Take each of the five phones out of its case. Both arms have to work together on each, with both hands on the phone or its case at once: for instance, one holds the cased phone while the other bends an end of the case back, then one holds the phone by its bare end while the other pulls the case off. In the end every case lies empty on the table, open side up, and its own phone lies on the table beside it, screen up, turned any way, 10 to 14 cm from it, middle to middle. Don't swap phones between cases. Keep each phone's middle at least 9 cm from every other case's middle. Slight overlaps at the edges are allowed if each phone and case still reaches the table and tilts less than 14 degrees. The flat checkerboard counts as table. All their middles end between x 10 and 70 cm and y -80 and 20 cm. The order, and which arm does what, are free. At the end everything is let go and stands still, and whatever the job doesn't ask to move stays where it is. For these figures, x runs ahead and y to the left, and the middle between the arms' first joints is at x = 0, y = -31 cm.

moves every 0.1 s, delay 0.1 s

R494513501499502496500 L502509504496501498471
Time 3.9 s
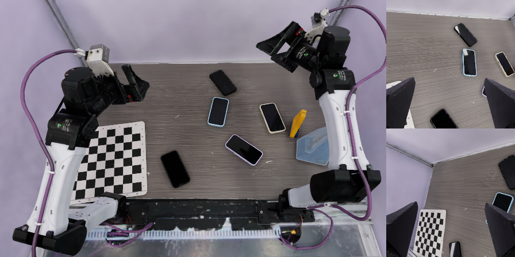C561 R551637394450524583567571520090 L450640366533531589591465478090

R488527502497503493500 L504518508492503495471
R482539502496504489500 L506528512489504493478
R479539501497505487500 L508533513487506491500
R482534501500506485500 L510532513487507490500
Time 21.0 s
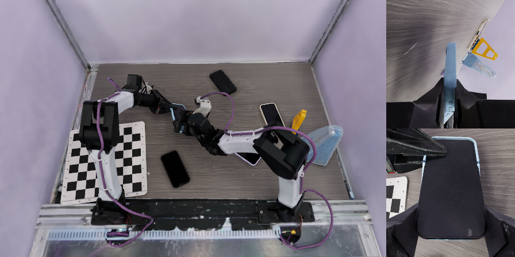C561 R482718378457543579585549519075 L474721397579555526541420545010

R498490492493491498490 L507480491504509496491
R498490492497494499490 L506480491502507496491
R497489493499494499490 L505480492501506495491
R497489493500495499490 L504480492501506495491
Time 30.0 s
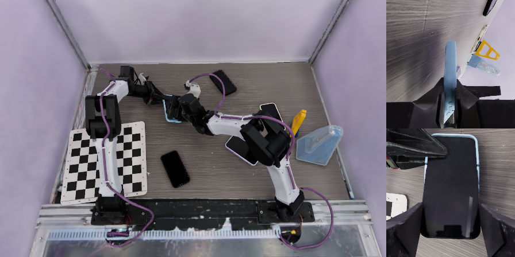C561 R473721394454550574585548521072 L464726412582552523542417536010

R496504508503497502490 L494502507503499501491
R497501507503497502490 L495499507503499501491
R497499506503497501490 L495497506503500501491
R498497505502497501490 L496495505
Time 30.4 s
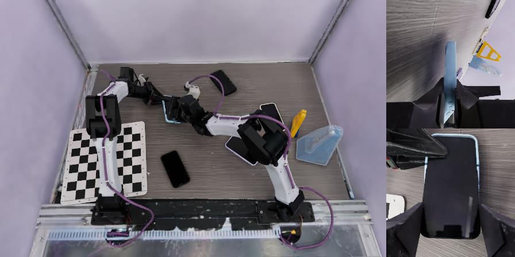C561 R472724394453549574585548522072 L463728413582552524542417536010

R498496505502497501490 L496495505
R499496505502498501490 L496494505
R498496505502498501490 L496494505
R498497504502498501490 L497495504
R498498502 L497497503
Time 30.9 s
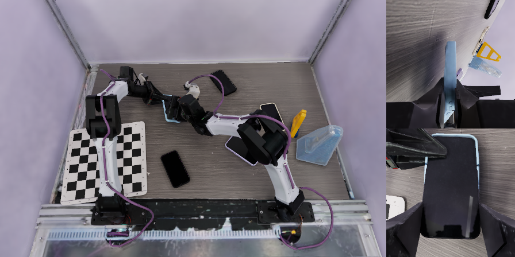C561 R472723395453548574585548522072 L463727414582551524542416535010

L498499501
hold
hold
hold
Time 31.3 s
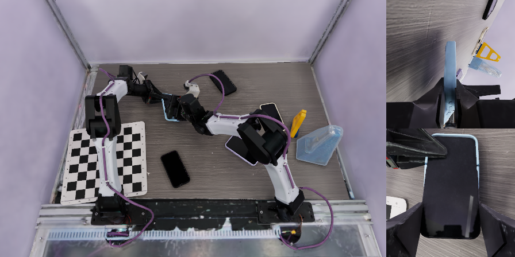C561 R472723396452547574584549524072 L462727414582551525542416534010

hold
L500501499500500500526
L500501500500499500526
L500501500500499500523
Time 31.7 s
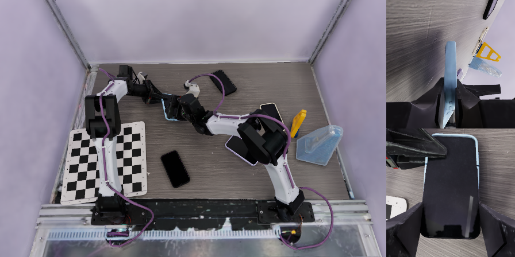C561 R472723396452547574584549524072 L462727414582551525542416534022

hold
R501497501 L501501499
R501496501 L501501499
R501497501 L501501499
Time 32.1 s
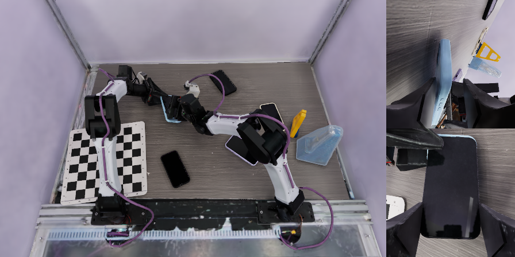C561 R472724396452548573584549524072 L462727414582551525542416534035

R501497501 L501502499
R500496500 L501501498
R501495496 L492497495
R503494493 L483493493
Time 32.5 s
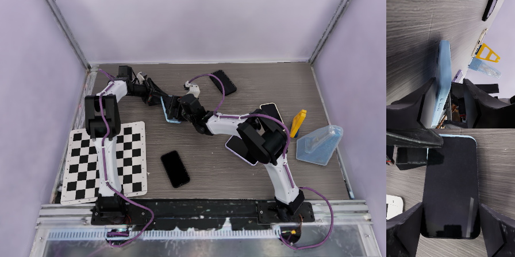C561 R472724395452549573585548524072 L462727415582551526542416534035

R503493490 L469488489
R504492488 L458483486
R505491486 L453478484
R504477489505501494490 L453463483501502500525
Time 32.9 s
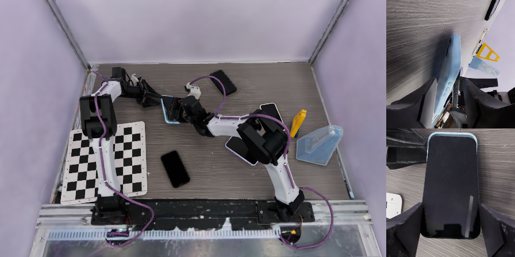C561 R473725394451548573584548524072 L453727413582551527541416537035

R503463493510502488490 L456449483502504500525
R515464502515502484490 L472453486503505500519
R526467511518503482490 L487464487502505500500
R536473521520503483490 L500481486500504499500
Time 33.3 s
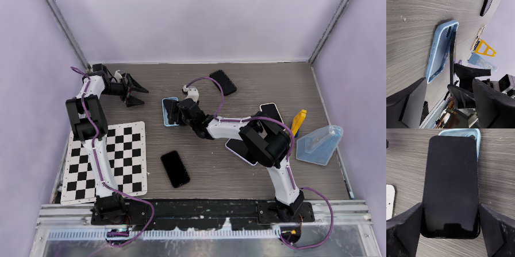C561 R475723391457550575589534529072 L438717411581551529541416535060

R545483525520504482490 L505489489499504499500
R546490526520504483490 L505490493500503499500
R542490527520504485490 L505490493
R530484523518504489490 L505491495
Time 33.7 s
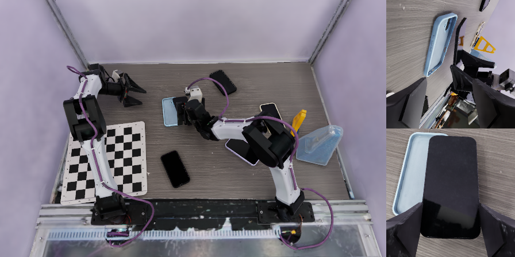C561 R489727395467549581594511531072 L438717409582551527541416536060

R520482520516503494490 L504491497
R513483517513502498490 L503493499
R512488514511502500490 L501496501
R512492512508502501490 L499499502
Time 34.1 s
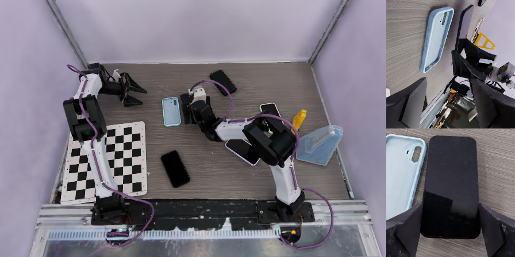C561 R493727398470544585595502532072 L439714408582551526541416534060

R511494512507503501490 L499501502
R509495511506503501490 L499501502
R507497509506502501490 L499502501
R508500508505502501490 L499502501
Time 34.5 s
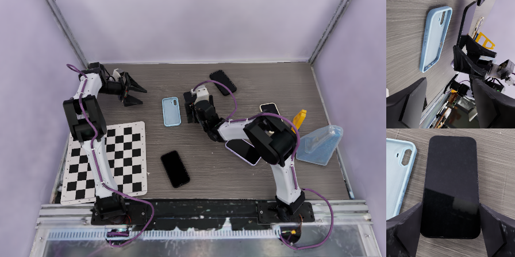C561 R496727400471541587595500532072 L439714408582551526541415534060

R508503507504502501490 L499502501
R505502506504502501490 L499502501
R503498506504502502490 L499502501
R502496506503502502490 L499502501
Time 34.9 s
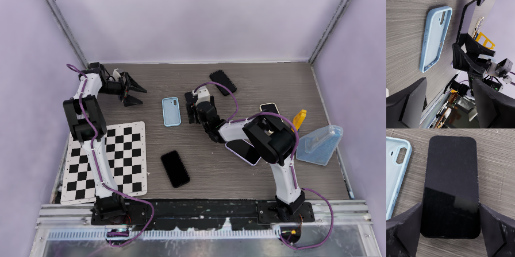C561 R498729401472540587595498532072 L439714408582551526541415534060

R501495506503502502490 L499502501
R501495505503501502490 L499502501
R501495505503501502490 L499502501
R501496505503501502490 L499502501
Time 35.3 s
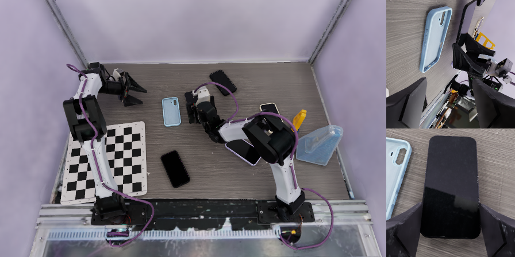C561 R498728401472539588595498532072 L439714408582550526541415534060

R501498503
hold
hold
hold
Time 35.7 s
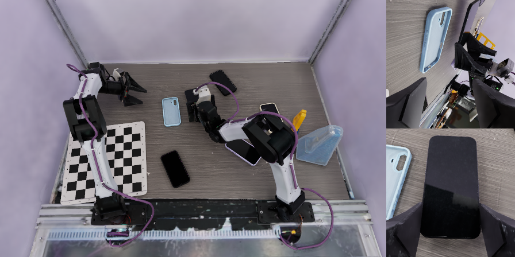C561 R498727402471537589595499531072 L439714408582550526541415533060

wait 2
R501508500
R501516500
R501519500499501500518
R501517499499500499518
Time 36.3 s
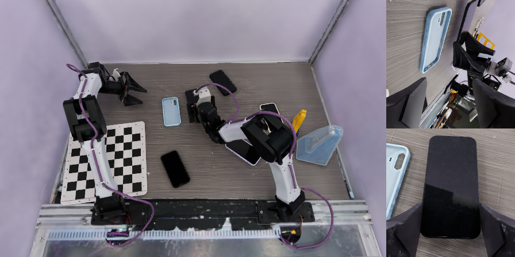C561 R498730402472537589595499531073 L439714408582550526541415533060

R500508500500500500516 L500502500
R500506499
R502498497
R503490496496500497500 L500502499
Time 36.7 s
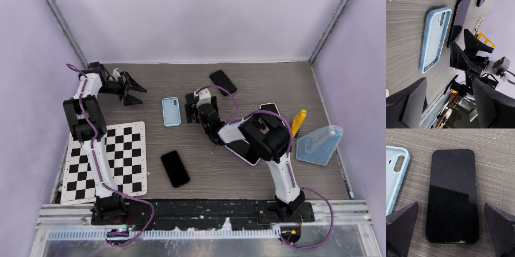C561 R497729403471533590595501530089 L439714408582550526541415533060

R511483504493498496500 L500502499
R519474512491496495500 L500502499
R522465520491495496500 L500502499
R524465526490493496500 L500502499
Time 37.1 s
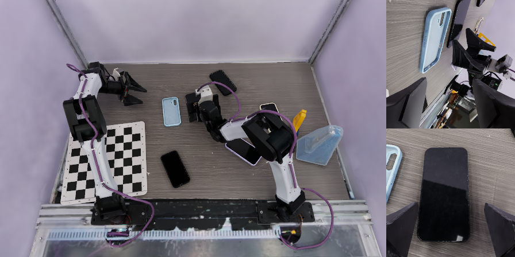C561 R503726407474538589596499529089 L439714408582550526541415533060

R522474524489491496500 L500502499
R522486520486489494500 L500502499
R522494518485488494500 L500502499
R522496518484487494500 L500502499
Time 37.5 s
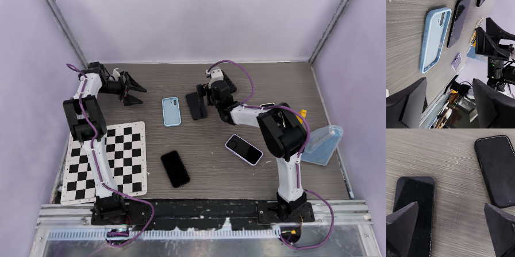C561 R512718418474542587595498530089 L439714408582550526541415533060

R522499518484487495500 L501502499
R524509518483487494500 L501502499
R524520516482487494500 L500502499
R521526511481488494500 L500502499
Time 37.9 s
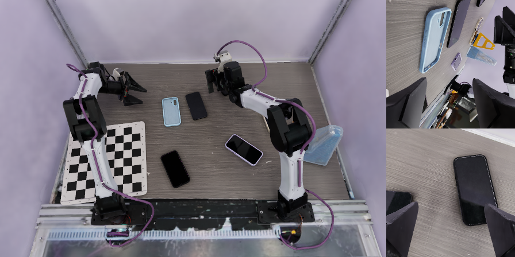C561 R521712429470546583594497535089 L439714408582550526541415533060

R513524503483489495500
R508522498484490497500 L500502499
R504520496486490498500
R501520497487491498500
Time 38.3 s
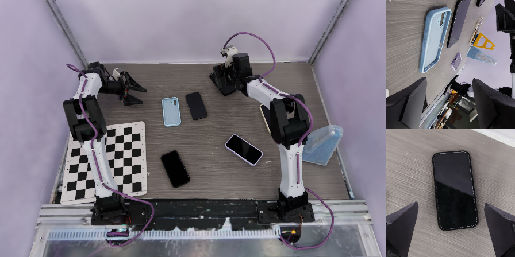C561 R529716436469556577591496540089 L439714408582550526541415533060

R502520497488492499500
R502518495489493499500 L501502499
R503516494489494499500
R502512494490494500500
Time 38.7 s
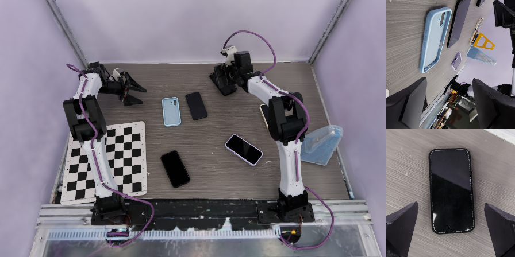C561 R531720438467560573590496543089 L439714408582550526541415534060

R500511495491494500500
R500511494491494500500
R499512493491495500500
R498510492492495501500
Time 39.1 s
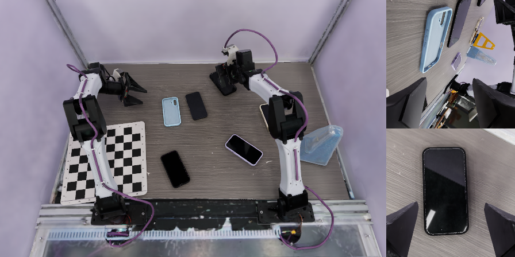C561 R533721440467561572589496545089 L439714408582550526541415534060

R496509490492496501500
R495507489493496502500
R494506490493496502500
R495506490493496502500
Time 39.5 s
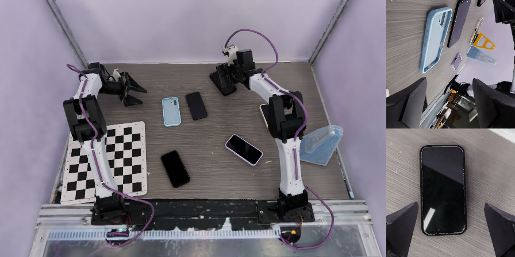C561 R533722440467562571589496546089 L439714408582550526541415534060

R495506490493496501500
R496506491494497501500
R497506492495498500500
R499506494496499500500
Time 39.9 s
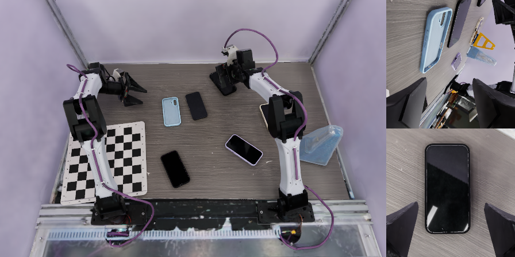C561 R532722439464564567588499548089 L439714408582550526541415534060

R500504496
hold
hold
R500498502
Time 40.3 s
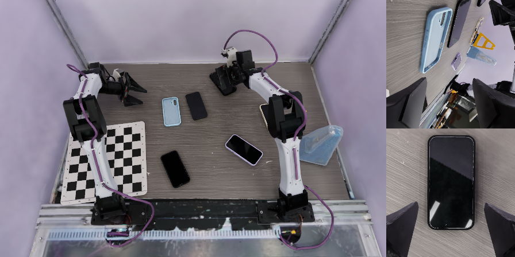C561 R532724438463567565587500549089 L439714408582550526541415534060

R500498502
R500497502
R500498502
R500498502
R500498502
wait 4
R501508499
R500514498
R500516498
R501522495
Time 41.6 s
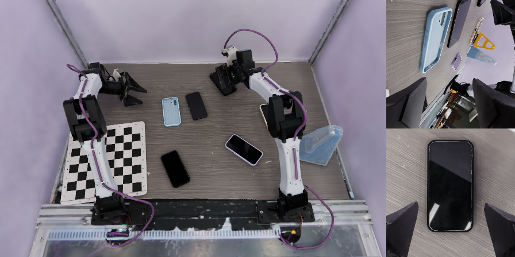C561 R532723439463565567587500549089 L439714408582550526541415534060

R502525495
R503523495
R503523495
R503522494
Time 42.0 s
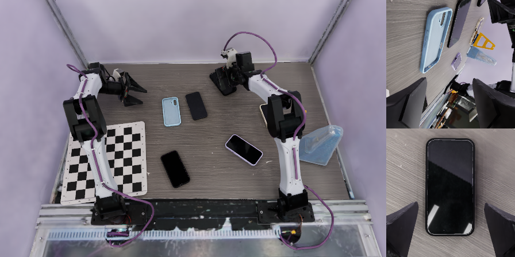C561 R532726439463564567587499549089 L439714408582550526541415534060

R502522494
R502522494
R502522494
R503523493
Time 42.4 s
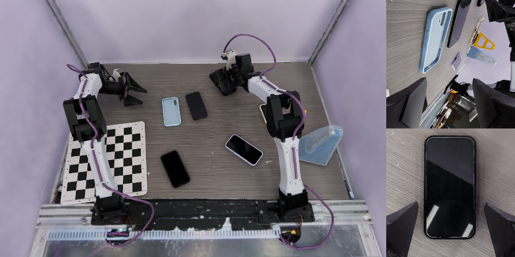C561 R532728439463564567587499549089 L439714408582550526541415534060

R503520493
R503517493
R503515494
R503513494
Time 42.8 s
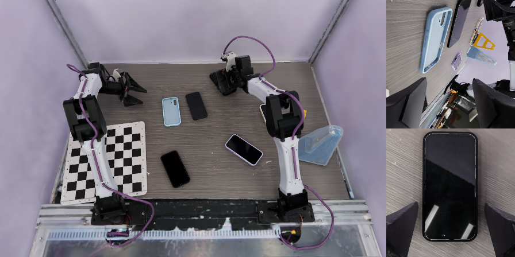C561 R532730439463564567587499549089 L439714408582550526541415534060

R503513493
R502514493497500499500
R502512493
R502508496
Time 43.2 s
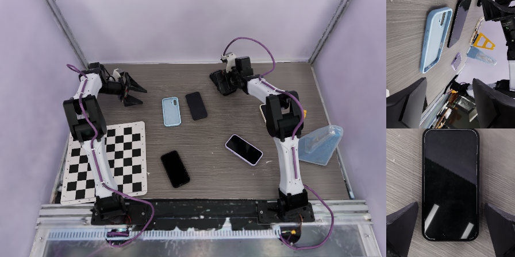C561 R532732438463565566587500549089 L439714408582550526541415534060

R501503498
hold
hold
hold
R500500500500500500469
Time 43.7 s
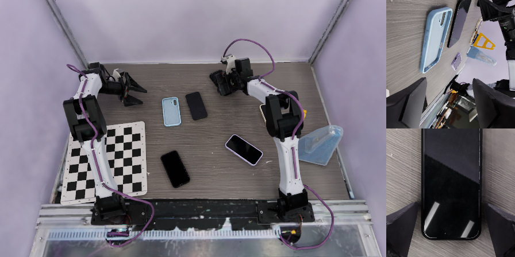C561 R532734437463566566587500549089 L439714408582550526541415534060

R500499500500500500469
R500499500500500500476
R500499500500500500484
R500499500500500500484
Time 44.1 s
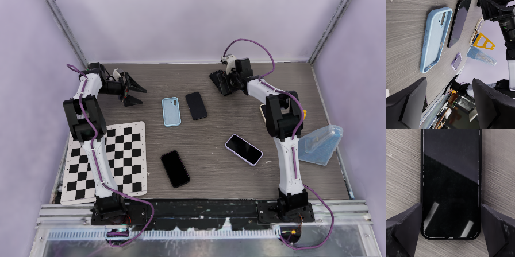C561 R532734437464566566587500549075 L439714408582550526541415534060

R500500500500500500484
R500499500 L508497497500498501500
R500497500 L516495493501496501500
R500490500 L529489489503493502500
R500483500 L539473491509491503500
R500483500 L532464502513493504500
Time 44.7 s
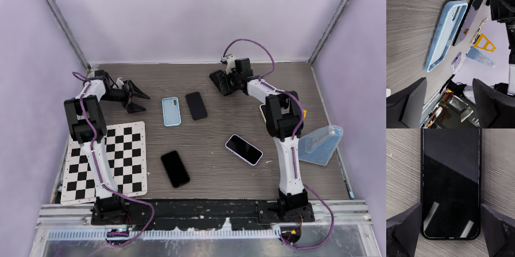C561 R532734437464566566587500549075 L444720402581553524539419543060

R495473490498499503490 L528462509515492504500
R490462480497497505490 L523469512514491503500
R487455473495496506490 L524481503509490503500
R481450463494494510490 L527480501508490502500
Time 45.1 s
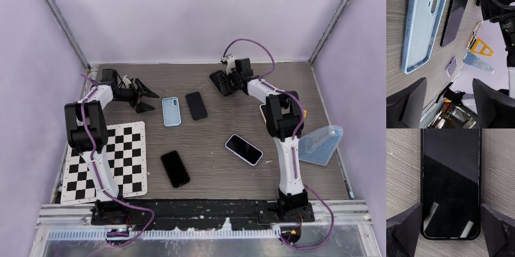C561 R532733435464568564587501549075 L454714399578553533540417540060

R475447459494492514490 L531475503511491503500
R469447458495490517490 L531472504512490502500
R464447458495489518490 L530471504512490502500
R461448458496489519490 L529472505511489502500
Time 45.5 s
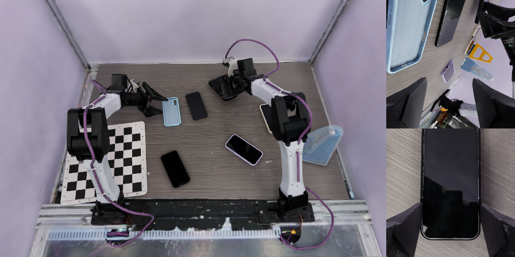C561 R530728423455572554584514552075 L464712395574555540539418542060

R461449457496489519490 L528474506511489502500
R461452454496489520490 L529475505511489502500
R462453455496489520490 L529476505511488502500
R464454457496489519490 L527476506511489501500
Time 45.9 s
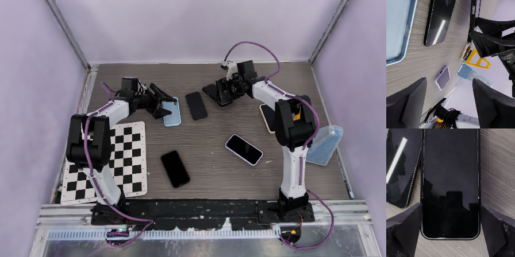C561 R524724412445571545579526555075 L473710393569556545539418542060

R469456469499491517490 L520476509510490501500
R471459474500492516490 L516477512510491500500
R474463476500493514490 L513480513510492500500
R475466478500493514490 L513481511510493500500
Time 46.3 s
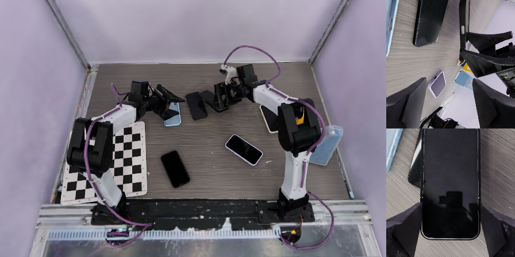C561 R519721401436568537573539556075 L480709392564556552537418543060

R475465481502493513490 L513481509509494500500
R476464484503493513490 L511480510509495499500
R478463487504493512490 L509479510509495499500
R479462488504494512490 L508479510509496499500
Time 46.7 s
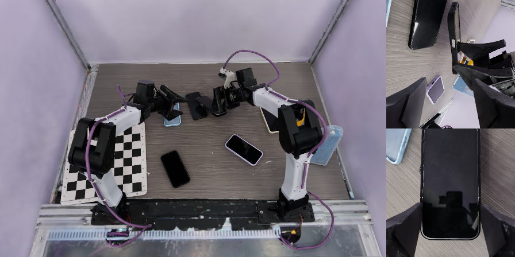C561 R517722396432566532570544556075 L483710393562557554537418543060

R479463489504494512490 L508480508509496499500
R480464488504494511490 L509480507509496499500
R480465489504494511490 L508481507509497499500
R482465491505494510490 L506480508509497499500
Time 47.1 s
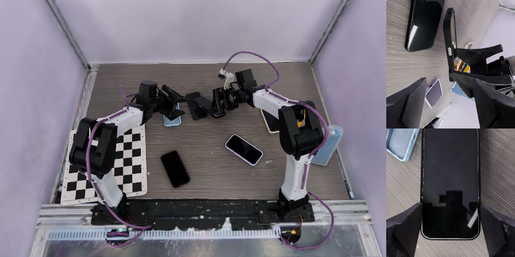C561 R515721394430565530568547556075 L485710393560557556537418544060

R483465493505495510490 L504478508509498499500
R484465495506495509490 L503479508508498498500
R484465496506495509490 L503479507508499498500
R485466497506495508490 L503479507508499498500
